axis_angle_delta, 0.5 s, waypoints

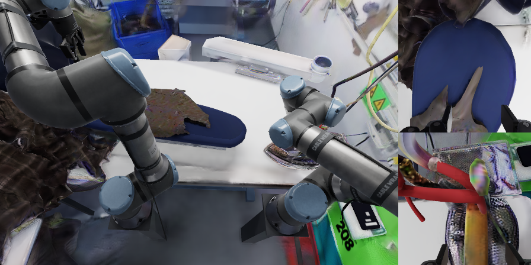R 293 -380 163, -2 -47 -88, -100 4 0, 68. L 498 524 340, -14 0 -99, 99 0 -14, 59. Camera -187 40 953, 51 1 -86, 3 -100 1

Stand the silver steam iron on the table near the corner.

right position: -0.1 -2.3 -3.6; rotation: -0.30 0.24 -0.92 0.1; gripper: 2.8
left gripper: 6.0
